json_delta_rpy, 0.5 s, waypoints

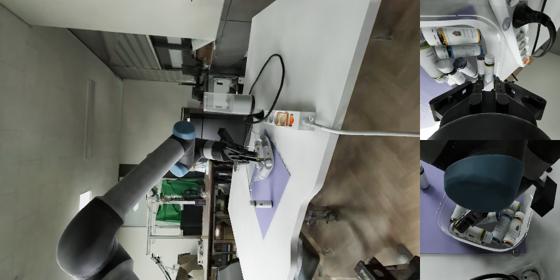R 555 -124 67, -63 -25 -74, -32 -78 54, 21. Camera -27 -500 283, 87 48 -9, -6 -8 -99

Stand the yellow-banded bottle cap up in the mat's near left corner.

{"arm": {"position": {"x": 3.7, "y": 13.5, "z": 36.1}, "rotation": {"roll": -0.1, "pitch": -0.4, "yaw": 0.0}, "grip": 0.00}}
